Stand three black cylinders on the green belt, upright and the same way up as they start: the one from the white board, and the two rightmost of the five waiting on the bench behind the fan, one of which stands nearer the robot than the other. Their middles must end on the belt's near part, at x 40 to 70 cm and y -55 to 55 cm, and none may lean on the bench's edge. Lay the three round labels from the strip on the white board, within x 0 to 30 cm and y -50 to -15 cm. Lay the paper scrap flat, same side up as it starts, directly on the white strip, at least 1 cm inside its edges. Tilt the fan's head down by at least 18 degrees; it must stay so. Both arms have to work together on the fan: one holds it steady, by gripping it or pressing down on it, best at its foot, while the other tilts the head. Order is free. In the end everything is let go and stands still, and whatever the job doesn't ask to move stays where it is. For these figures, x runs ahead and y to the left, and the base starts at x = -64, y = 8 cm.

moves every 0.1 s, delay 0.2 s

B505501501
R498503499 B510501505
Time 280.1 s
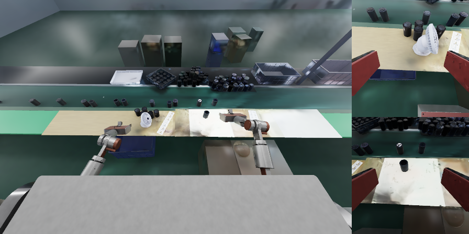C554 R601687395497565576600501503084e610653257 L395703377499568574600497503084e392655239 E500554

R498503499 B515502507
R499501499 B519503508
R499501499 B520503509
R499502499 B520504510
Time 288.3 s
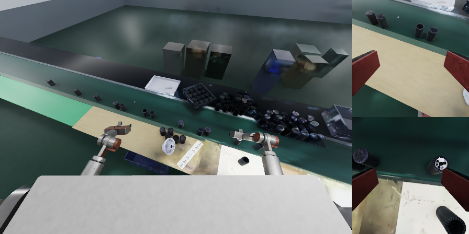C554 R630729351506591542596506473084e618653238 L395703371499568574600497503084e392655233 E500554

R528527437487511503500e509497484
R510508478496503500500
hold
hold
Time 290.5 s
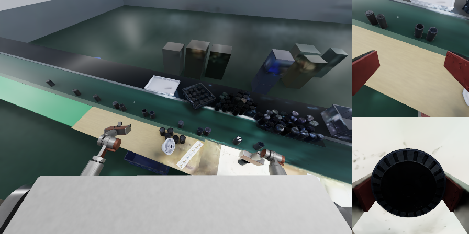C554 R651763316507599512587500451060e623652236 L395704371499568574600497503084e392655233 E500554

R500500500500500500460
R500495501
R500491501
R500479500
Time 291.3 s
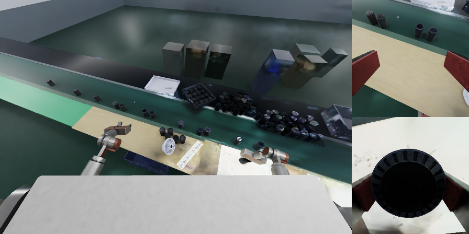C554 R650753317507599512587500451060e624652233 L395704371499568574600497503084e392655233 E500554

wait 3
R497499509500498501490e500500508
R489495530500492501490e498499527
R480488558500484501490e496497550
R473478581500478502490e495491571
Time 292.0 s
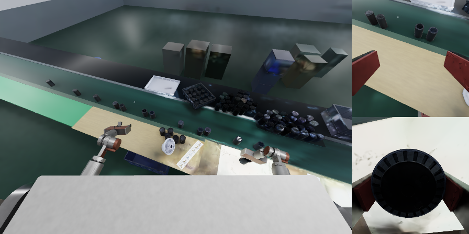C554 R649753319506599512589500453060e624652236 L395704371499568574600497503084e392655233 E500554

R469466594501475502490e493482583
R470454597502474500490e492473585
R473447592502474499490e493466581
R477446579501476499490e494462571
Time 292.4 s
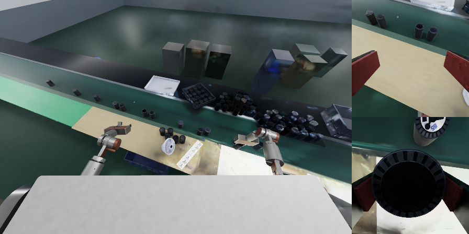C554 R639742351500599513599502485060e622646263 L395704371499568573600497503084e392655232 E500554

R484452560501482499490e496466555
R491468536501489499490e497478532
R497487515501496499490e499490513
R499498503
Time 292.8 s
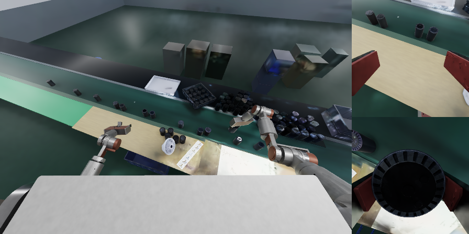C554 R630723380498599514599500516060e620634289 L395704371499568573600497504084e392655232 E500554

hold
hold
hold
R500506500
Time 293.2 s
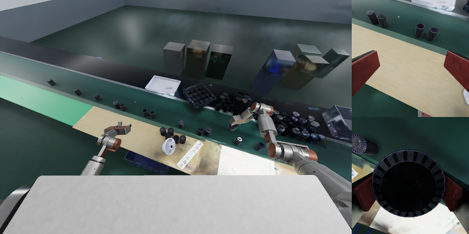C554 R630721382498599514598499518060e619632291 L395704371499568573600497503084e392655232 E500554

R500511500
R500513500
R500514500
R500514500
R500513500
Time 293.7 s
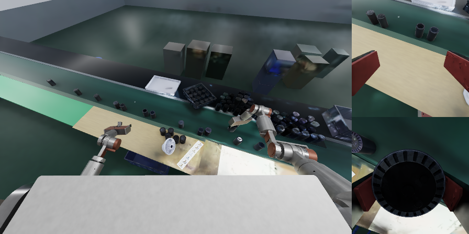C554 R630726381498599514598499518060e619631292 L395704371499568573600497503084e392655232 E500554

R500513501
R500509501
R500509500
R500512500
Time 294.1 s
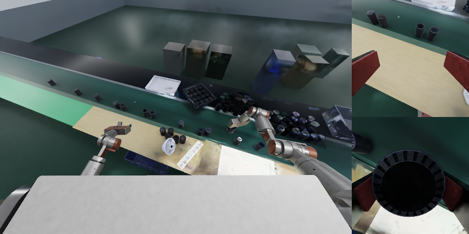C554 R630732381498599514598500518060e619629294 L395704371499568573600497503084e392655233 E500554

R500513500
R500513501
R500513501
R500513501
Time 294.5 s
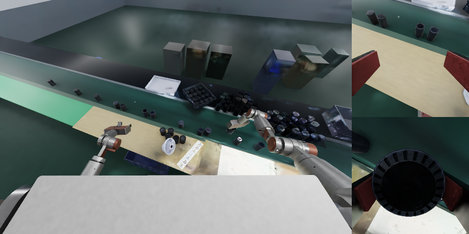C554 R630737381498599514598499518060e619626298 L395704371499568573600497503084e392656233 E500554

R500513501
R500507503e501491513
R500510501e500501508
R500511502
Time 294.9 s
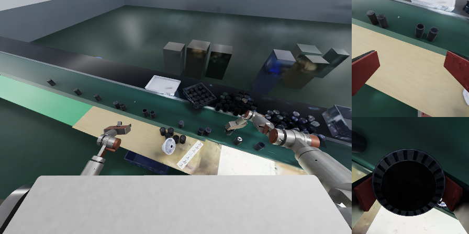C554 R630742385498599514598500519060e620620308 L396702374499568574600497504084e393656236 E500554

R500515500
R500515500
R500515500 L500497500
R501516500 L500496500
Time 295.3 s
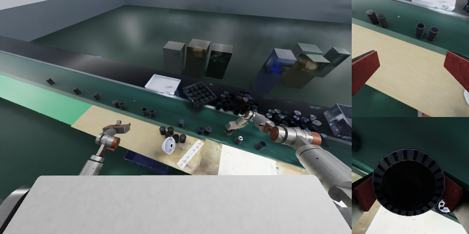C554 R627742387498599514599499517060e616618311 L392699379500568574600498502084e387656241 E500554

R501516500 L500496500
R500511500 L500496500
R500510500 L500495500
R500512500 L500493500
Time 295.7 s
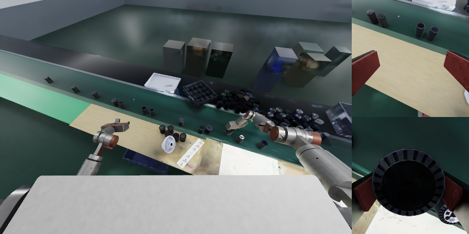C554 R630740385498599514598500518060e620616309 L395692374499568574600498504084e391654237 E500554

R500516500 L500495500
R500516500e498521498 L501496499
R500516500e498521497 L501496500
R500515500 L500495500
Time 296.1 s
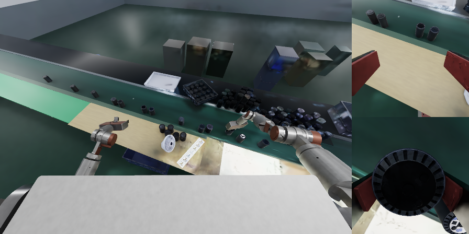C554 R633742386498599514598499518060e623617311 L398688376499568574600498504084e393655240 E500554

R500513500 L500495500
R500509500 L500495499
R500507500 L500494500
R500503500500500500524 L500494500
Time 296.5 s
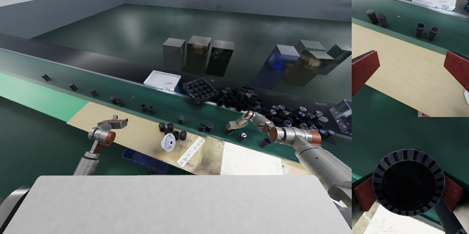C554 R631742388498599514598499518060e620618312 L396683376499568574600498504084e391655242 E500554

R500501500500500500524 L500496500
R500500500500500500517 L500497500
Re498498503 L501497500
L500498500
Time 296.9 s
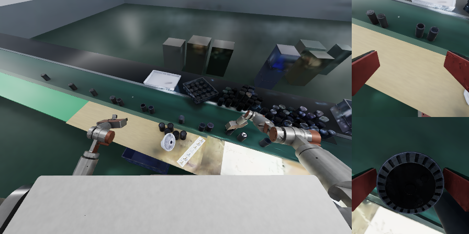C554 R630741389498599514598499519083e620618312 L396681376499568574600498504084e391655242 E500554

hold
hold
R501499500
R500498499
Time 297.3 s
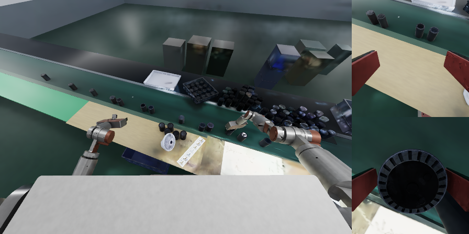C554 R630741388498599514598500519083e620618312 L396680376499568574600498504084e391655243 E500554

R500497500e500517487
R501498497
R500495499
R500493500
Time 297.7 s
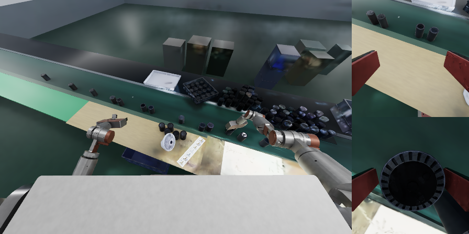C554 R630740389498599514598500519083e620622309 L396680376499568574600498504084e391655243 E500554

R501494499
R501491499
R501489499
R501488499
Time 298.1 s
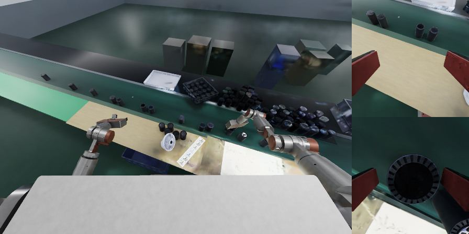C554 R629737389498599514598500519083e621626305 L396680376499568574600498504084e391655243 E500554

R501486500
R501481500500500500472
R502477499500500500472
R502472499500500500488
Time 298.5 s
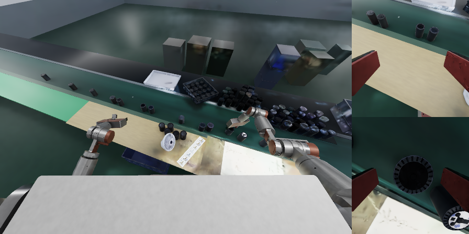C554 R629730389497599514598500519075e622629301 L396680376499568574600498504084e391655243 E500554

R502468499
R502466500
R502466500e511500497
R502466500e511498499
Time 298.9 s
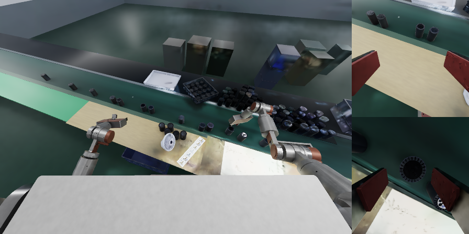C554 R629718388497599514598500520057e624632297 L396680376499568574600498504084e391655243 E500554

R503467500
R503466501
R503466501
R503481501
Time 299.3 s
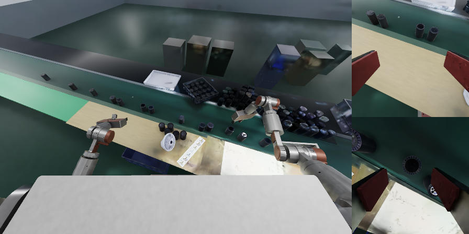C554 R629704388498599514598500520056e627632296 L396680376499568574600498504084e391655243 E500554

R502495501
hold
R502500501
R502501501
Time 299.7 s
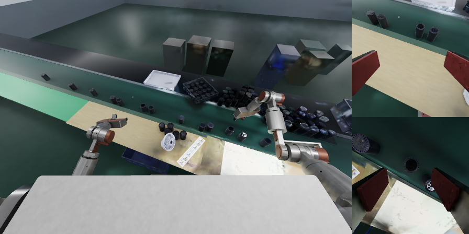C554 R630696388498599514598500520056e627631296 L396680376499568574600498504084e391655243 E500554

R502500501
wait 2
R493510500500501500500e494503500
R471533497499504499500e480511496
R442560491499507498500e462520490
R416578482501507498500e447526482
R398584472502506499500e438527474
R389578464503505500500e436523471
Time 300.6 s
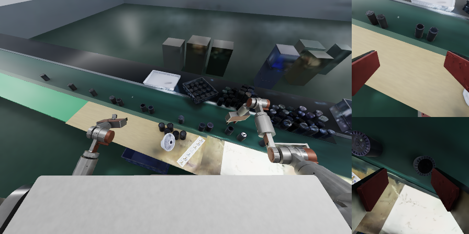C554 R614713386501599515599498511056e617636293 L396680376499568574600498504084e391655243 E500554

R392564461504504502500e441517470
R408546463504502503500e453512473
R441526475503501502500e471506483
R477510489e489502493
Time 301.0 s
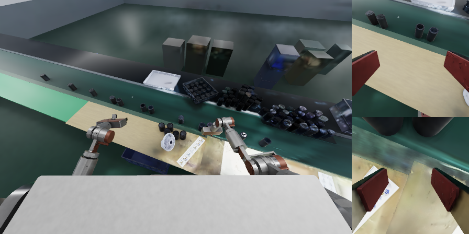C554 R571743372501598520600499502056e594644283 L396680376499568574600498504084e391655243 E500554

R496502498
hold
hold
hold
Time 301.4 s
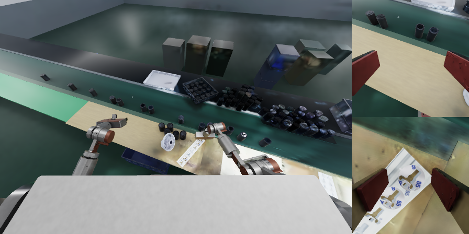C554 R560748367500598521600500501056e588646278 L396680376499568574600498504084e391655243 E500554

R501501501
R501502501
R500502501
R500503501
R501503502
R501502502
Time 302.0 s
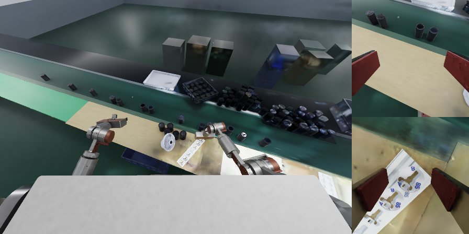C554 R561748367500598521600500501056e588645279 L396680376499568574600498504084e391655243 E500554

R501502501
R501503501
R501503501
R501502501
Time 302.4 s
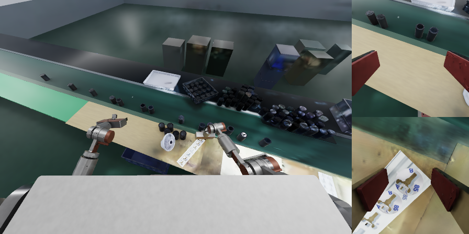C554 R561749368500598521600500501056e588645280 L396680376499568574600498504084e391655243 E500554

hold
R500501501
R500502500
hold
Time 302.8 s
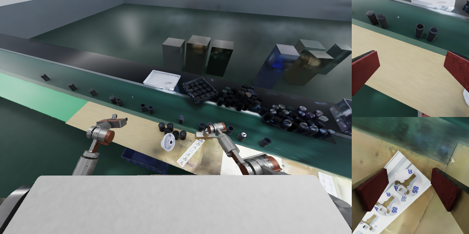C554 R562750368500598521600499501056e588645280 L396680376499568574600498504084e391655243 E500554

R500502500
R500502500
R500502500
R500502500
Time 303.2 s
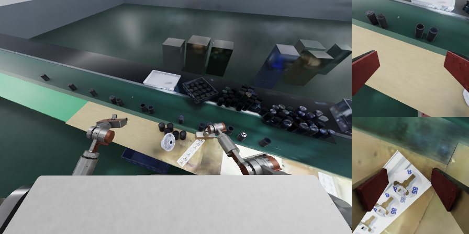C554 R562750368500598521600499501056e588645281 L396680376499568574600498504084e391655243 E500554

R500502501
R500502501
R500500500
hold
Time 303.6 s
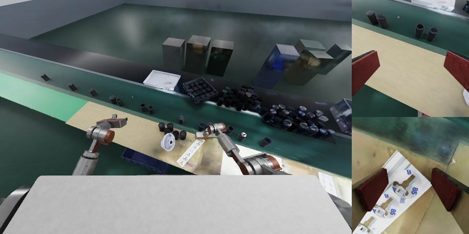C554 R562751369500598521600500501056e588644281 L396680376499568574600498504084e391655243 E500554

hold
hold
R500501501500500500479
R500501500500500500479
